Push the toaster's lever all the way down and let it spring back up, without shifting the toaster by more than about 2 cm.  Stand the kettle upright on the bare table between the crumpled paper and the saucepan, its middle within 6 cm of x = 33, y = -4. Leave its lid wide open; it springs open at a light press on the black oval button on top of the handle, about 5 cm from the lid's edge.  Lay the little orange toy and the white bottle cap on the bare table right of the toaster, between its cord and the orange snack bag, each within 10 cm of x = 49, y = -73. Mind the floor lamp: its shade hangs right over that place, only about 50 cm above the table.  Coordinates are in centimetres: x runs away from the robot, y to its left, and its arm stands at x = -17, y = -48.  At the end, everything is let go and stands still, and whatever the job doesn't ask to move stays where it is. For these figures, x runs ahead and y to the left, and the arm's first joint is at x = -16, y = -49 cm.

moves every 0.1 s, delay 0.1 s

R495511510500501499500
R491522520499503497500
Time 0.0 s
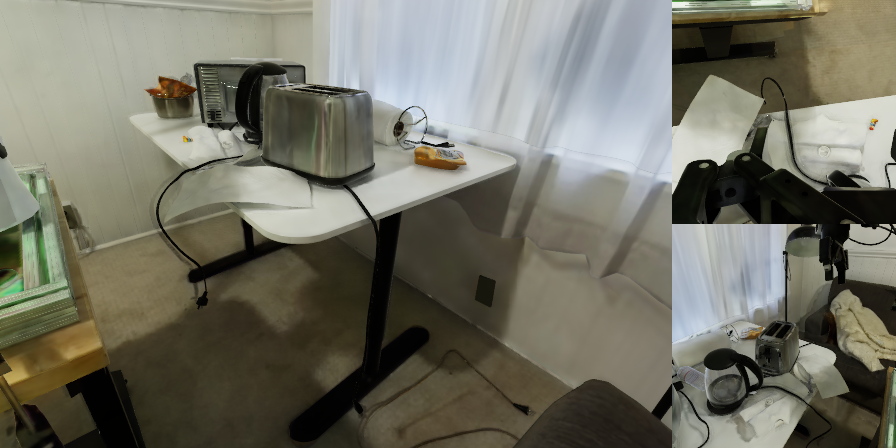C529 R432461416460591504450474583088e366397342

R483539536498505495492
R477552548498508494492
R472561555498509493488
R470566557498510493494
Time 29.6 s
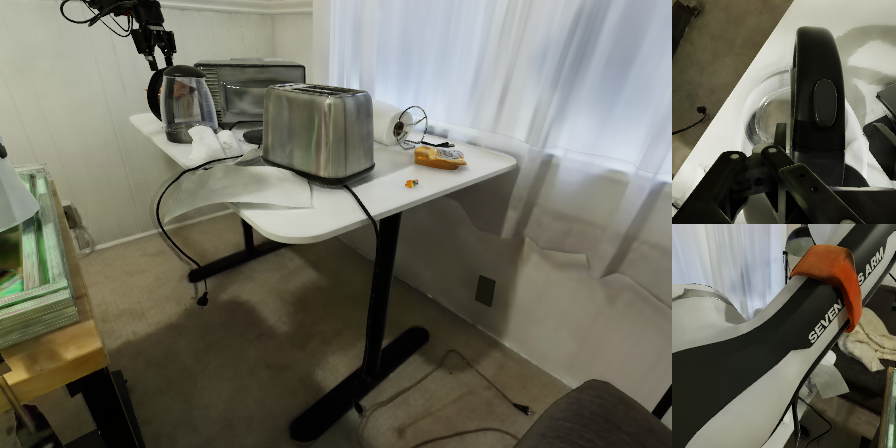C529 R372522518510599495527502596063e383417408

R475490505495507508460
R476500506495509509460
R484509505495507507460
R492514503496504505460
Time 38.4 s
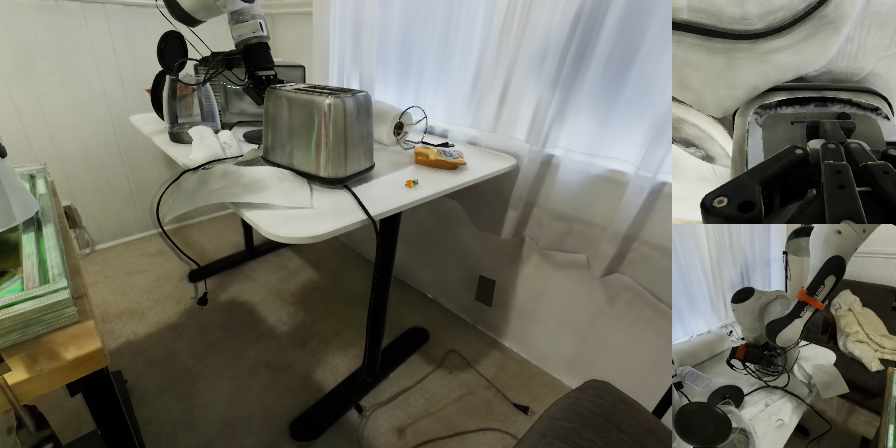C529 R463548465528594480561499579000e403412395

R505521502
R506516502
R506513502
R506512502
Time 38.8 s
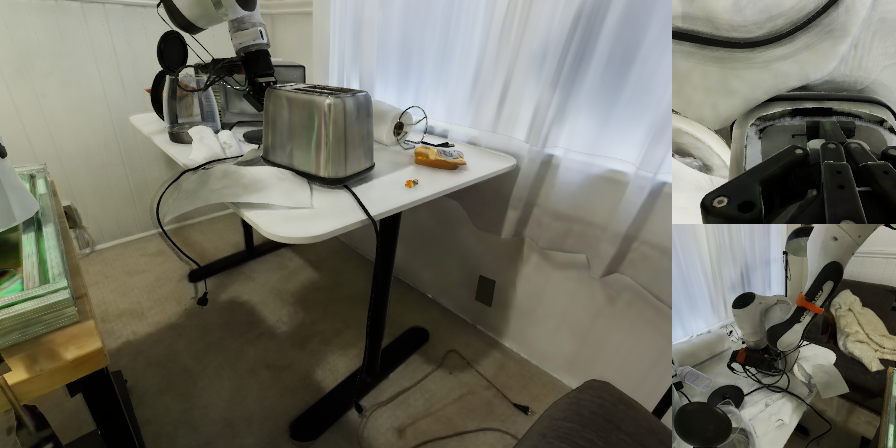C529 R463551465527594480561499579000e403414396

R506512502
R506511502
R506509502
R500500500
R500500500
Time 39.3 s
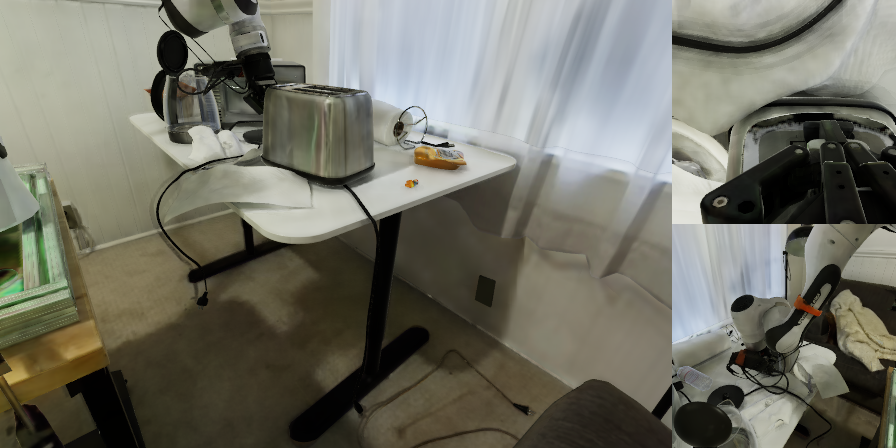C529 R463552466528594479561499579000e404414398

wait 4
R501487499
R502475498
R502461498
R499449496
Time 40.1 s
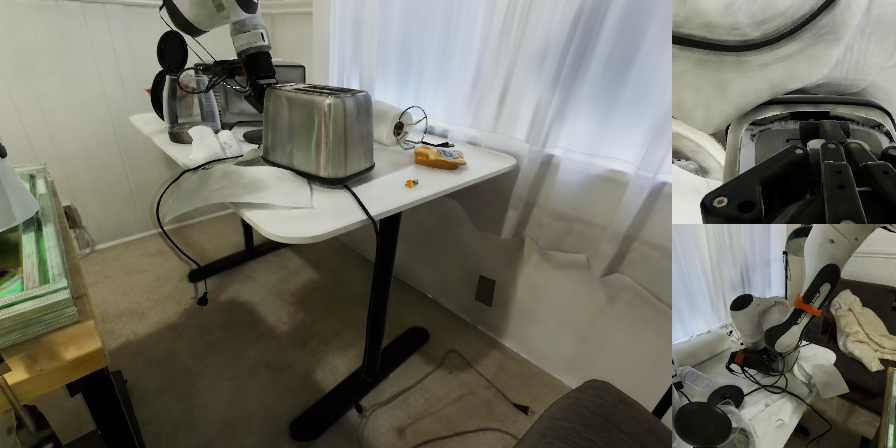C529 R464551466528594479562499579000e403414397

R485451496504504505514
R471457497508509509511
R451473497513515515523
R436486495516520518514
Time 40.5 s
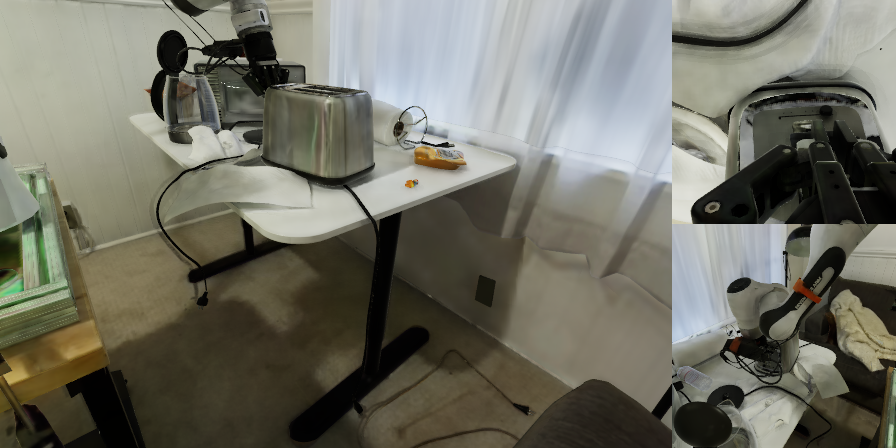C529 R460540469521596484569497572014e401410392

R432498494519521519526
R435505495521521518516
R442513493520515516519
R448518491520508513512
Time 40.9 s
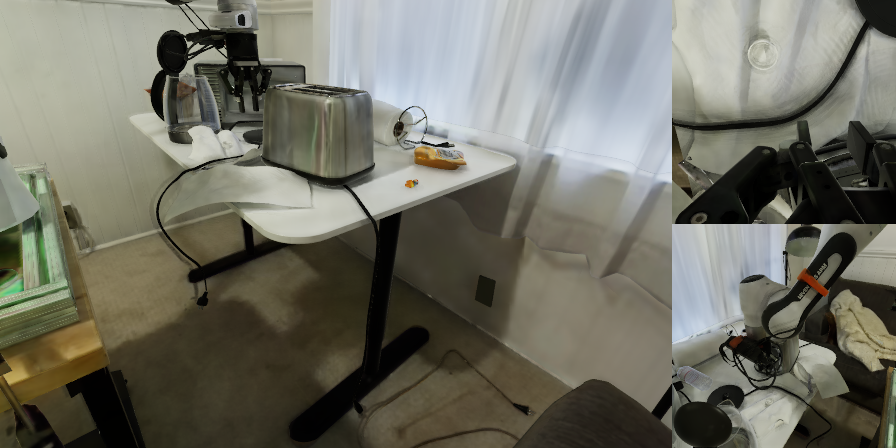C529 R441545471499600499584501555042e399407388

R460517489517503510506
R470514488514500507500
R483504490509499503500
R492497494506498501500
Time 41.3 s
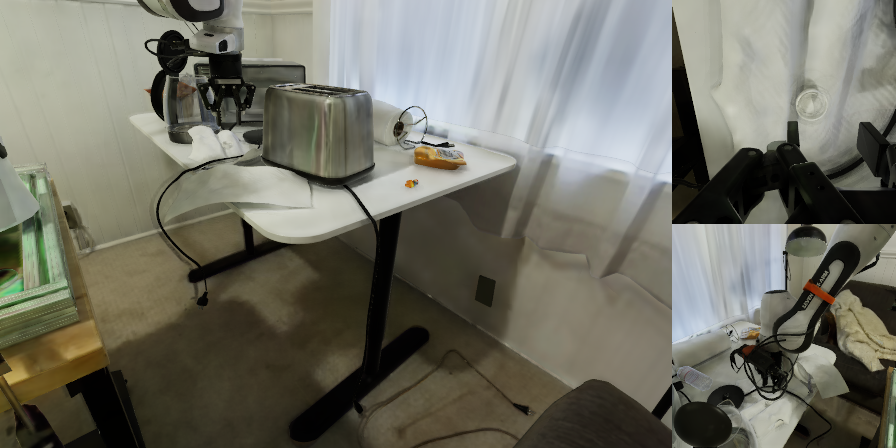C529 R431553468490599512586503552047e399406387

R497492497504498499500
R498490499504498499500
R499490498503499499500
R498490498503499500500
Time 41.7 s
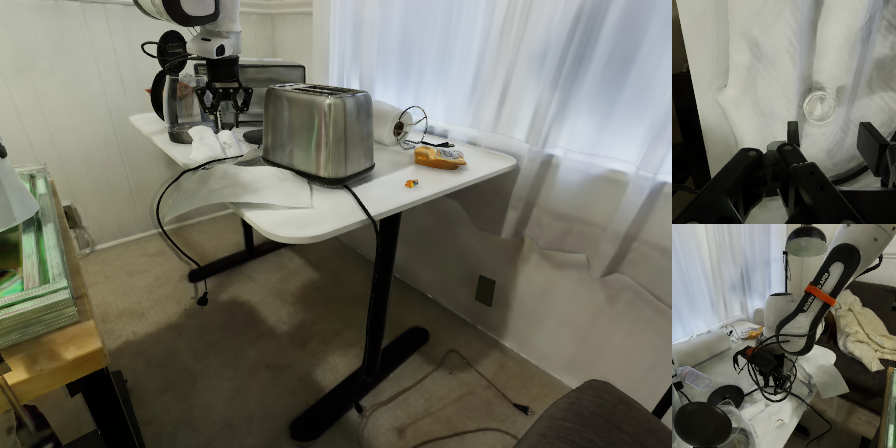C529 R430553469490598514585502552047e399406387

R499491496
R499491496
R499493497
R499496498
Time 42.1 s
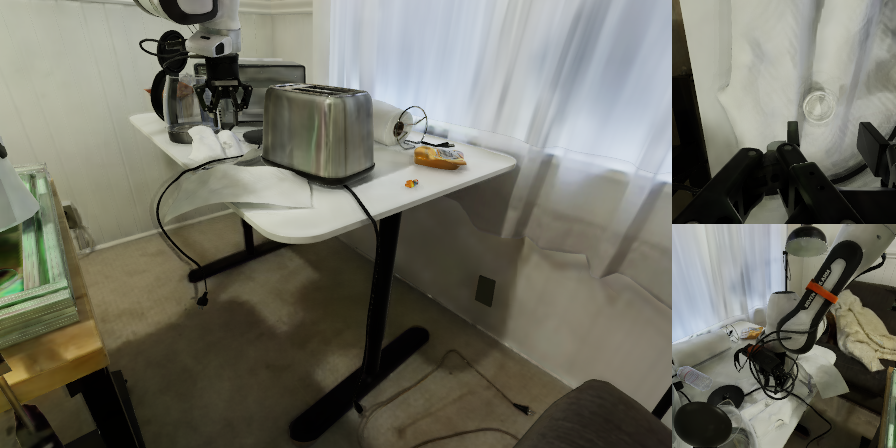C529 R430551468489598516585501553047e398405385

hold
hold
R500502501
R500502501
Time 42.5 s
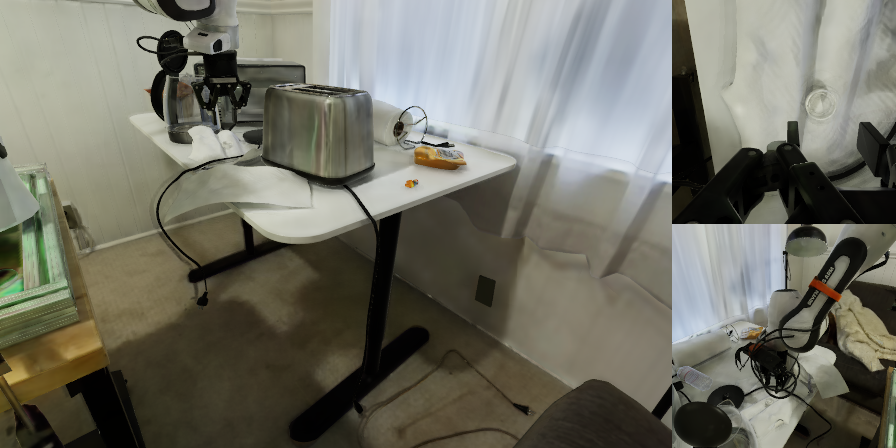C529 R430550467490598516585500553047e398405385

R500502502
R501502502
R501502502
R501502502
R500502502
R501502502
R500516505
R499530508
R499538511
R498541513
R498538513
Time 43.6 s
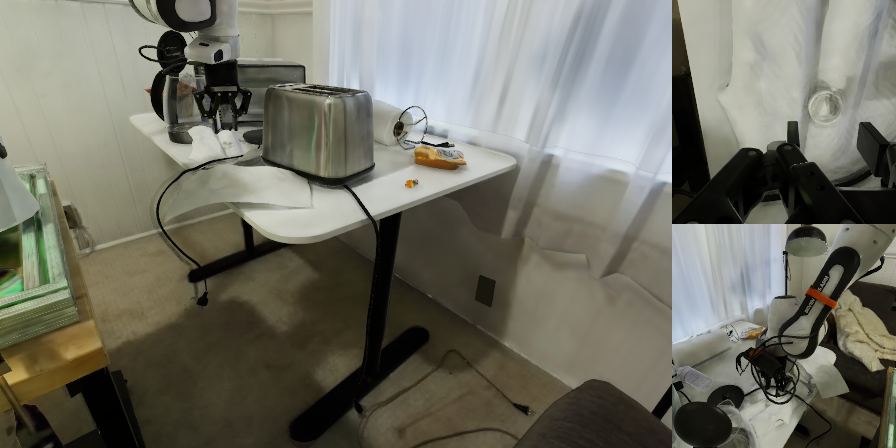C529 R430558468489598515585501552047e401408389

R498534513
R499522511
R499512510
R500504508
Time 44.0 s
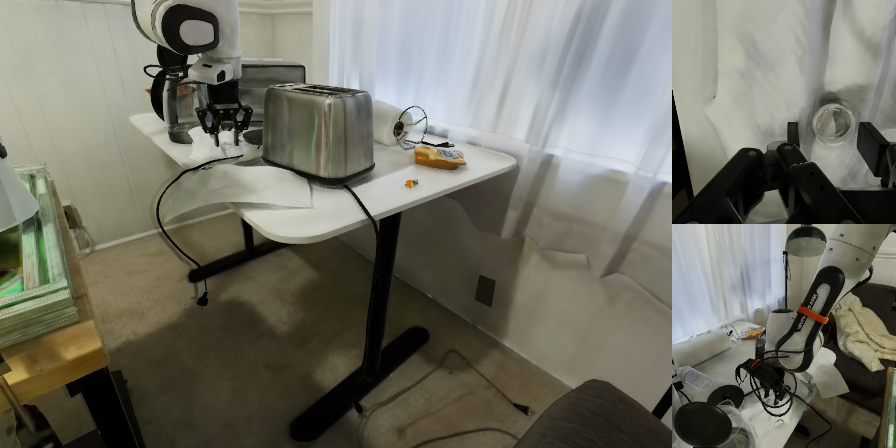C529 R429565469489598515585501552048e405413394

R500503506
R500504504500499499460
R500503503500499499460
R500503503500499499460
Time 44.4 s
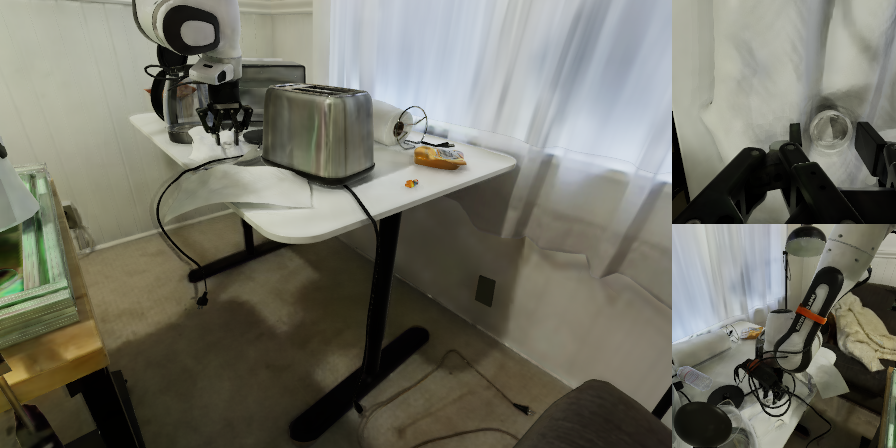C529 R429565471489598516585501553039e405413395

R501504500500500499466
R502503499500500500473
R502503499500500500473
R502503499500500500473
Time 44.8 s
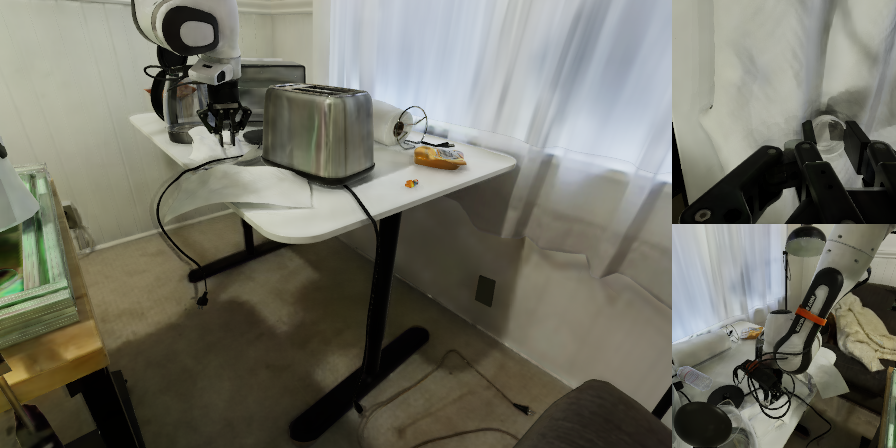C529 R429565471490598516585500553028e404413395

R502503499
R502502498
R501502498
R501501498
R502491497
R503481495
R504466493
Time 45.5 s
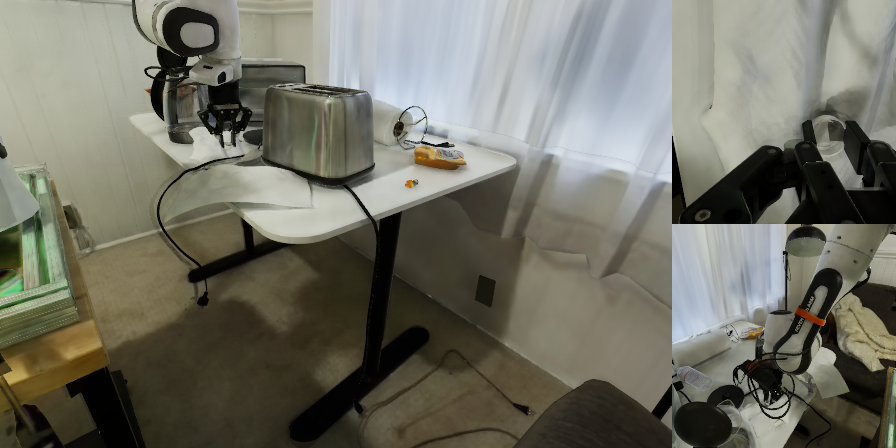C529 R429565471490598516585500553028e404413395

R504453490
R499456489
R495463490
R491473489
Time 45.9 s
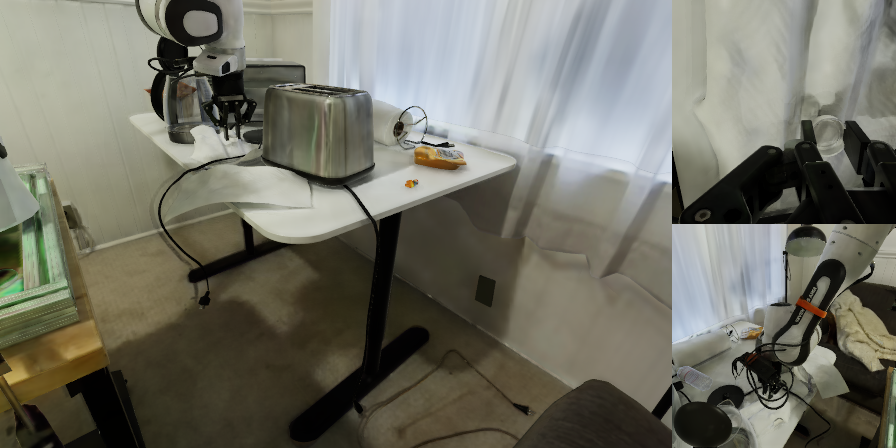C529 R433559472491598517585498552028e403411393

R489481489
R489485489
R490485490
R492484493
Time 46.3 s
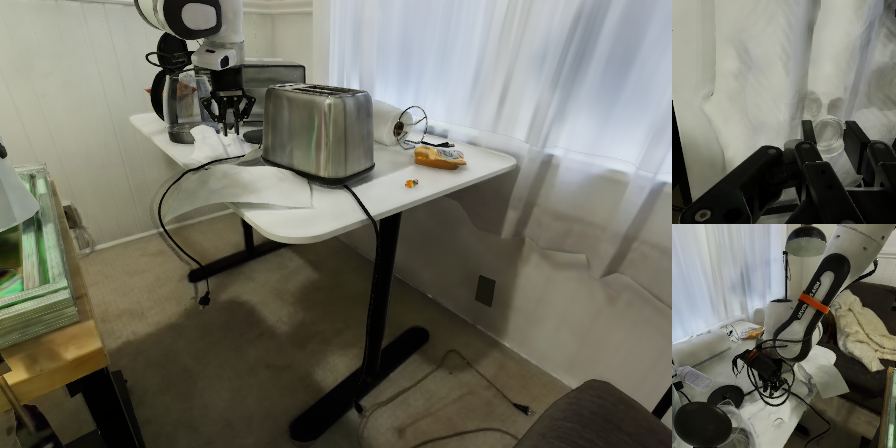C529 R431557470490598516585500553028e401409390

R495485496
R497489499
R499494500
hold
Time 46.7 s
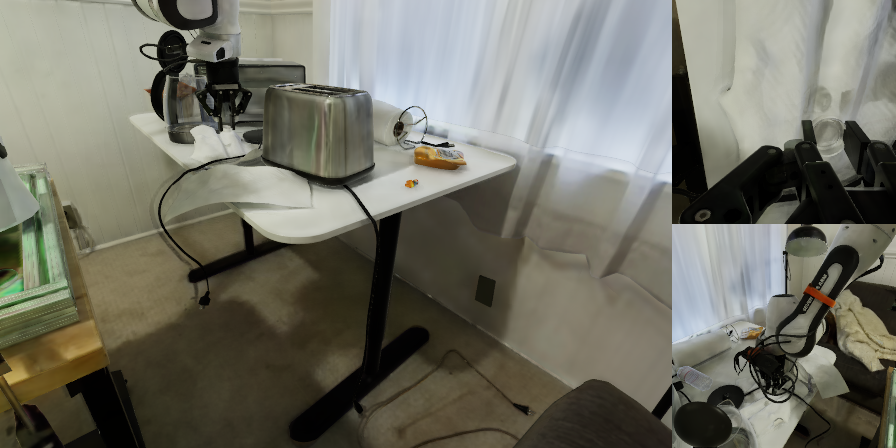C529 R430553469490598516584500554028e399407387

R501503501
R501504502
R502503502
R502503503
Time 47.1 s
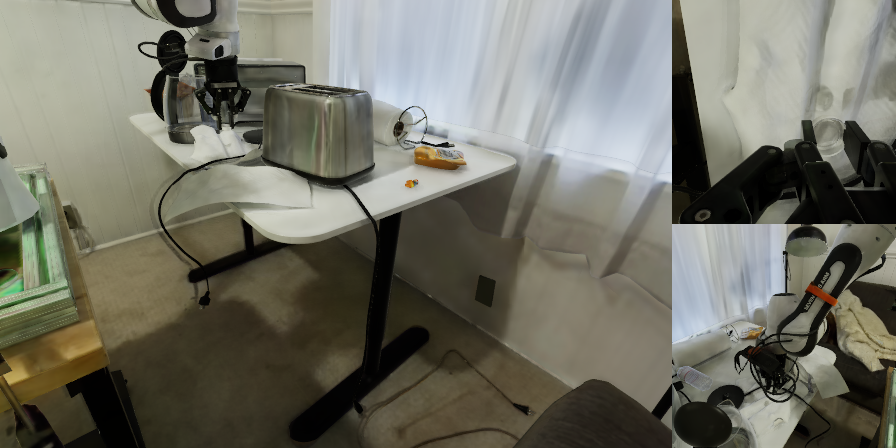C529 R430553468490598516584500554028e399406387

R502503503
R501503503
R501503503
R501503503
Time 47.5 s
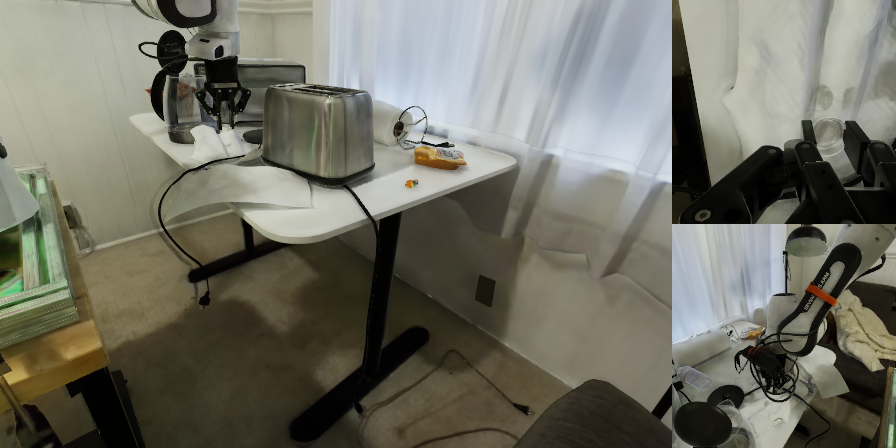C529 R430553468489598516585501553028e399406387

R502502503
R502501504
R502500503
R501500502
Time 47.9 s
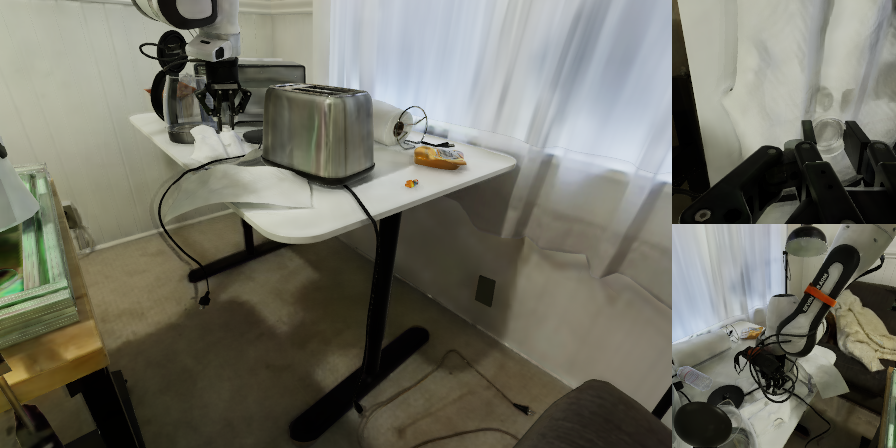C529 R430554469489598516585501553028e399407387

hold
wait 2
R503492487500494499490
R505484475500488498490
R510471455500478497490
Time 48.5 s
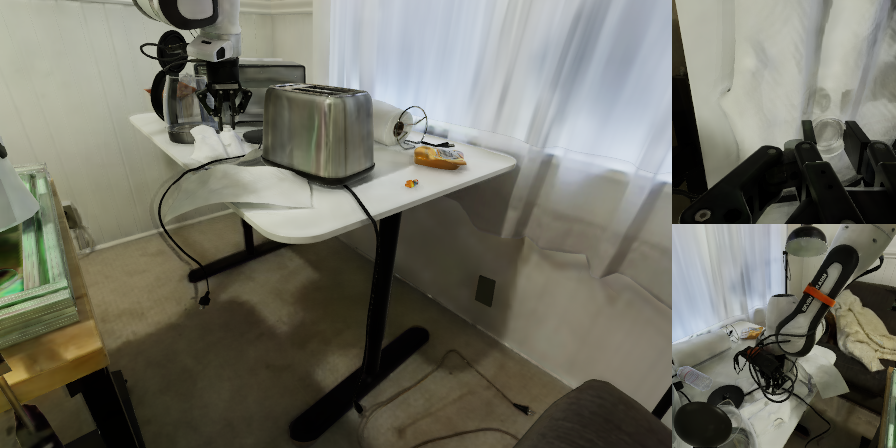C529 R431554469489598516584500555028e399406386

R511459436500470497490
R514451422500464497490
R514448415500460496490
R516452414501458496490
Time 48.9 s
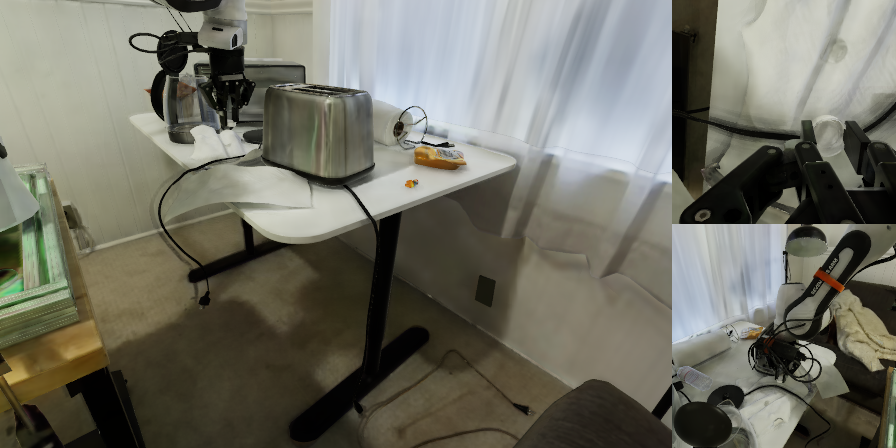C529 R438544452488598513562497579028e395401375

R518458416501457496490
R523467418501457496490
R528474420500457495490
R536484422500458496490
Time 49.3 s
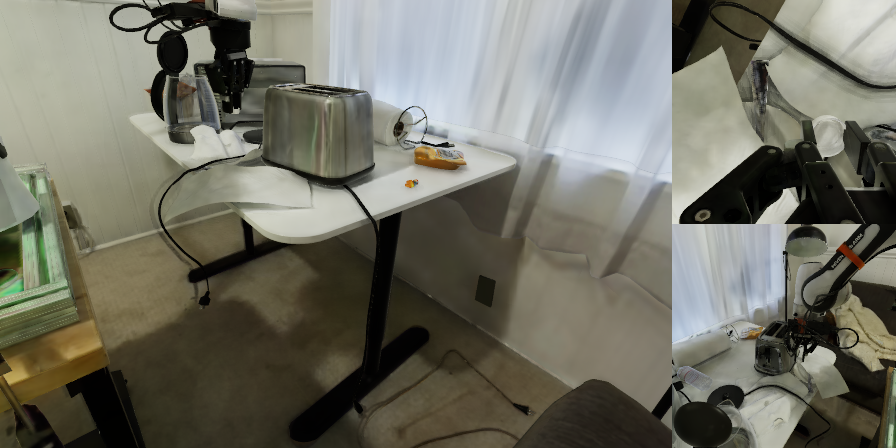C529 R448534430488599509524494597028e387397363

R542491425500457496490
R550502431500458497490
R555510436500458497490
R561519445499458497490
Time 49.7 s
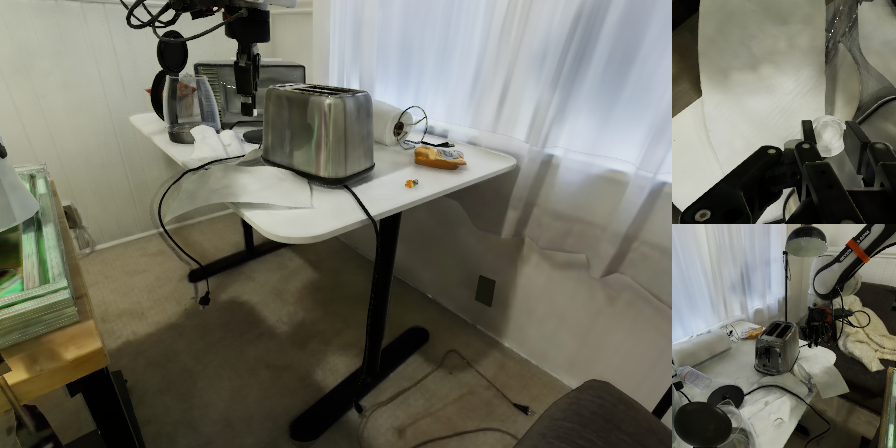C529 R463533409491599506484492598028e389397359

R567526452499457497490
R571531461499457497490
R574534466499456496490
R575535474499457496490
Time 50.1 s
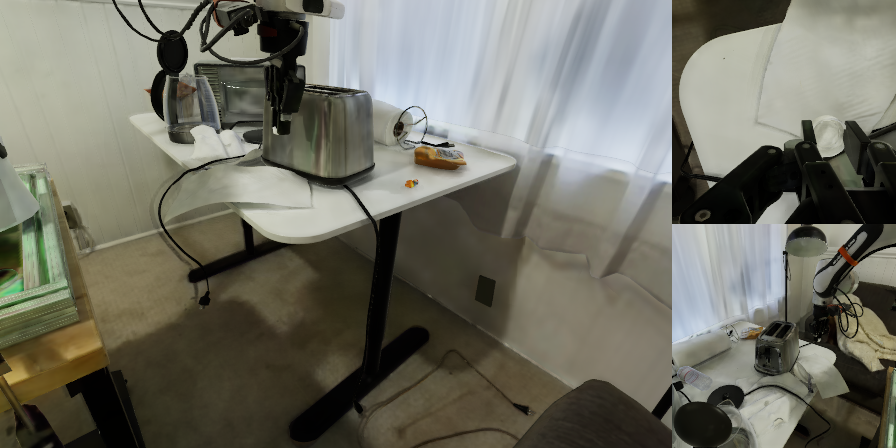C529 R479538397492600504450493586028e399399362

R576535480499459496490
R580535494499461496490
R585535505500462496490
R584534523500462496490
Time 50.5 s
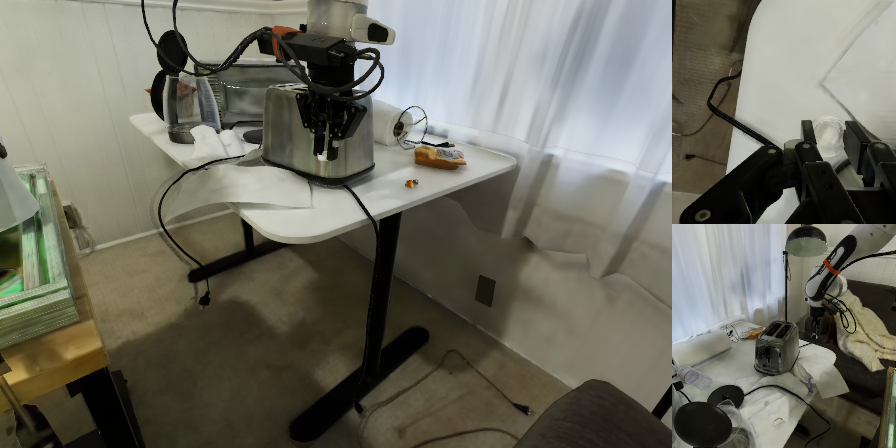C529 R503548391495600500417496556028e417409369

R583533536501461496490
R572532540500465497490
R562530538500469497490
R547530532499479499490
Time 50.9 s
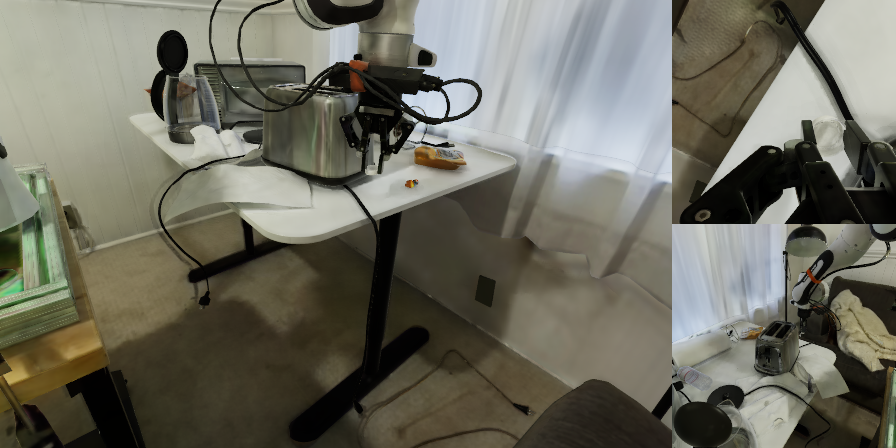C529 R524557402500600501403500525028e431421375

R537530527498487500490
R526526518498492501490
R519522512498494501490
R512518506498495501490
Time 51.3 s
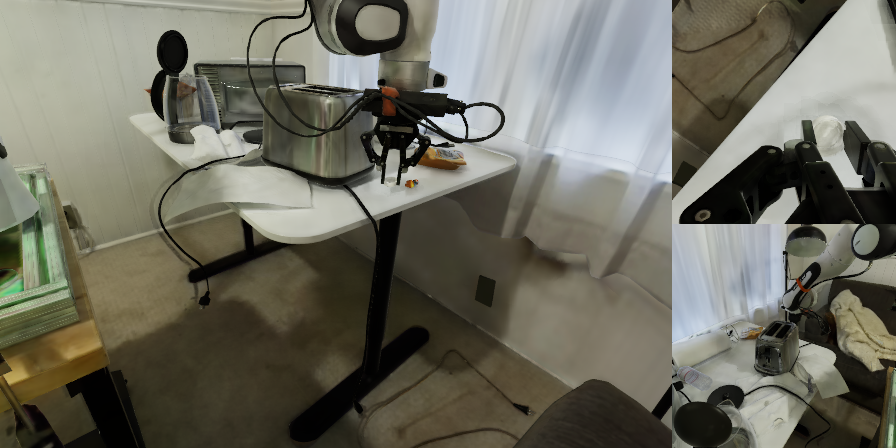C529 R532566410500600502402500517028e439432378

R508515502498496501490
R505508500498496500490
R503502499498497500490
R502500498498497500490
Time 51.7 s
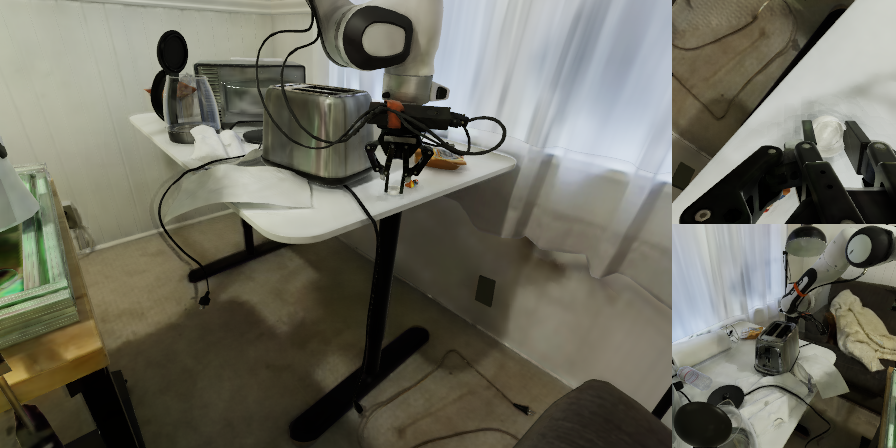C529 R533570411500600501401500517028e441436380

R501499498498497500490
R501499498498497500521
R501499498498497500521
R501499498498497500521
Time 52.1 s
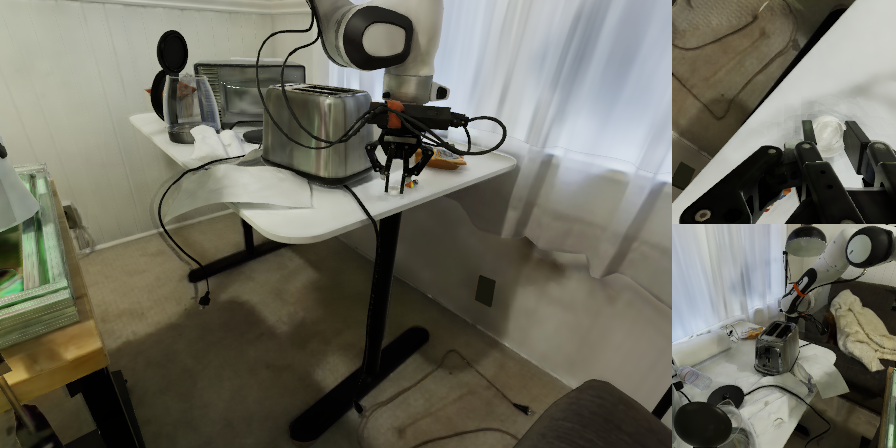C529 R533570411500600501401500517032e441436380

R501498498498497500513
R501498498499497500500
R501498499
hold
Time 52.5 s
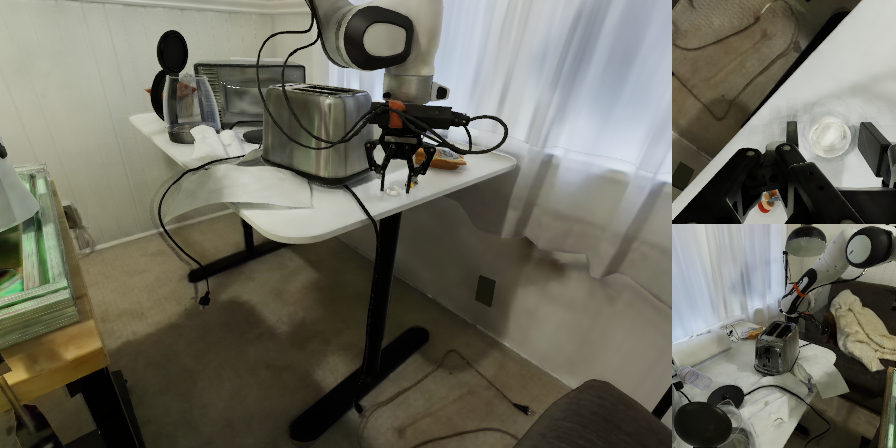C529 R534570411500600500401500515049e442436380

hold
hold
hold
hold
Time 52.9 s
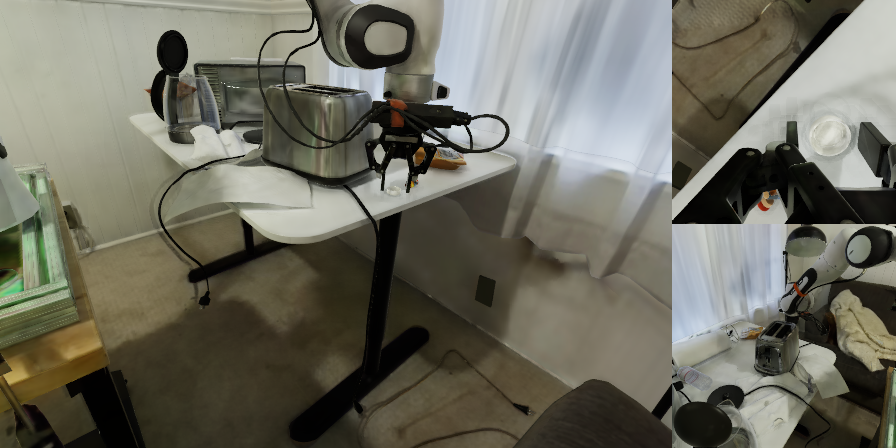C529 R534569411500600500401500514049e441435379

R499487498
R498474498
R493461488500500500511
R486450479500500500511
R476455465500500500527
R466463454500500501519
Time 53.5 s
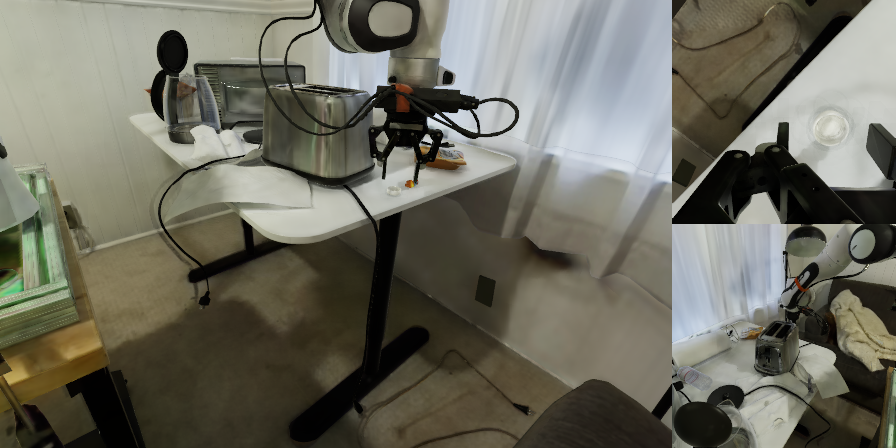C529 R535562408501600500401501514061e439432378

R463475455500500501526
R465483461500500501516
R473488477501500500506
R481492489
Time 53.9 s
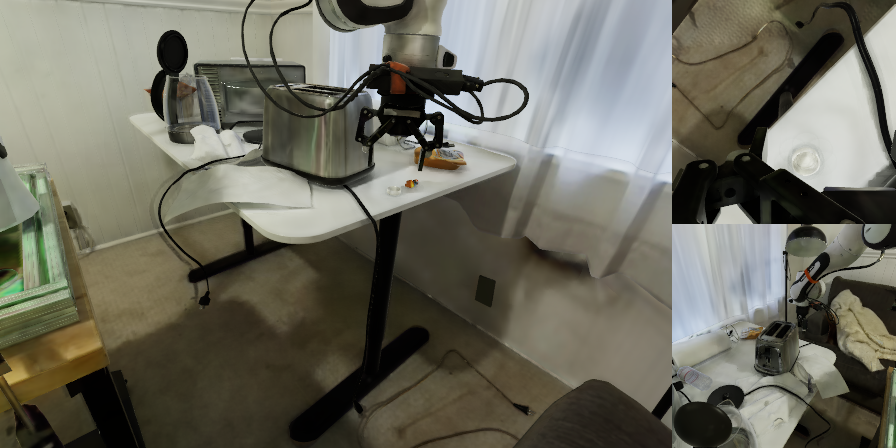C529 R528555395498600499401498514088e434423373

R487494497
R491495500
R493495501501501497500
R494495501501501497500
